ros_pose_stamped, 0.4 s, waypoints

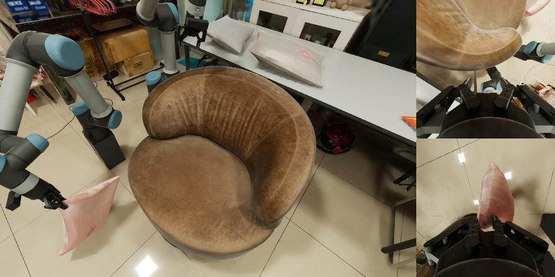R 420 -575 420, 29 18 -94, -95 19 -26, 28. L 387 241 863, -25 0 -97, -56 -82 14, 72. Camera 1063 -428 1229, -40 53 -74, 75 66 6
right_pose: {position: {x: 0.4196, y: -0.5752, z: 0.4201}, orientation: {x: -0.636, y: 0.752, z: -0.025, w: 0.171}}
right_gripper: {position: 0.0282}
left_pose: {position: {x: 0.3874, y: 0.2411, z: 0.8635}, orientation: {x: 0.946, y: -0.299, z: -0.118, w: 0.038}}
left_gripper: {position: 0.0720}

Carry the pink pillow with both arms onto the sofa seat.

right_pose: {position: {x: 0.3555, y: -0.5765, z: 0.4216}, orientation: {x: -0.514, y: 0.842, z: -0.065, w: 0.151}}
right_gripper: {position: 0.0000}
left_pose: {position: {x: 0.4315, y: 0.1297, z: 0.8004}, orientation: {x: 0.896, y: -0.417, z: -0.150, w: 0.018}}
